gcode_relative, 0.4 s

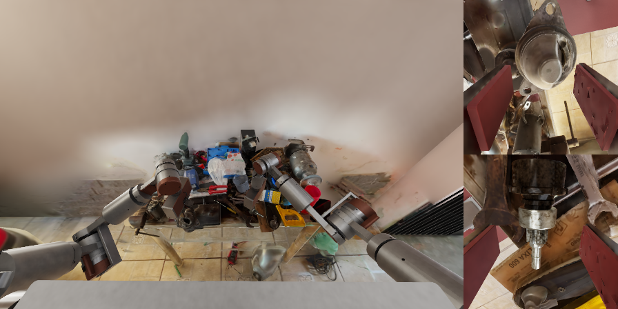R 510 -111 98, 1 0 -100, 84 -54 1, 54. L 421 225 194, 0 -1 -100, -98 20 0, 41. Base. Camera 61 0 881, 73 1 -68, 1 -100 -1

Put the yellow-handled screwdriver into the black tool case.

T1 G91 G1 X1.0 Y0.4 Z7.9 A0.0 B0.0 C0.0 S53.3
T2 G91 G1 X0.0 Y0.0 Z0.0 A0.0 B0.0 C0.0 S41.6
